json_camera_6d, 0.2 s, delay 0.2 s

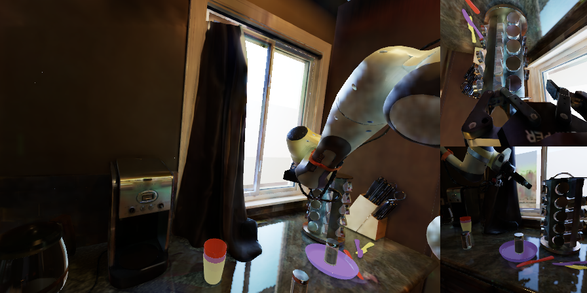R 423 157 830, 47 60 65, -75 -13 65, 74. Camera 501, 9 -99 -8
{"arm": {"position": [0.423, 0.157, 0.830], "rotation": [-0.476, 0.792, -0.383, -0.745, -0.132, 0.654], "gripper": 0.074}}

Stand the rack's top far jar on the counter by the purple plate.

{"arm": {"position": [0.447, 0.160, 0.826], "rotation": [-0.458, 0.821, -0.339, -0.718, -0.117, 0.686], "gripper": 0.074}}
